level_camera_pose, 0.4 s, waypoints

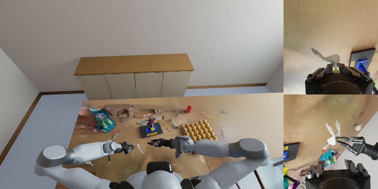R 46 1057 420, -83 49 27, -54 -60 -59, 54. L -95 1160 415, 51 80 31, -24 -21 95, 15. Camera 1290, -2 75 66, 100 2 0
R511764355417549527446440441054 L476790354551580531476479595015

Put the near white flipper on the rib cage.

R499769352414544527449429451054 L476786354557574536484466593000
